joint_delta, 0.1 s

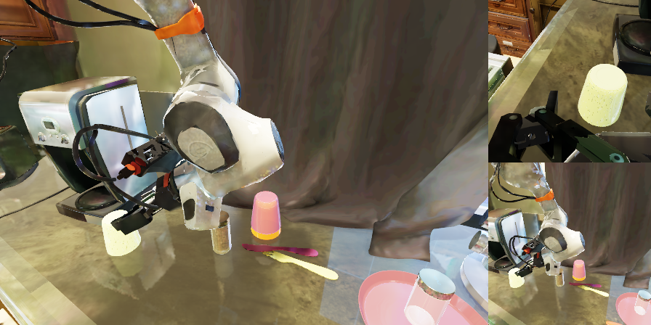R joints -7 6 -8 -151 51 105 19, 301 104 123, -26 83 -49, 95 30 -1, 89. Camera 84 -297 405, 79 45 -42, 48 -87 -3

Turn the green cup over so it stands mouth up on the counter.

R473556488472605492432500
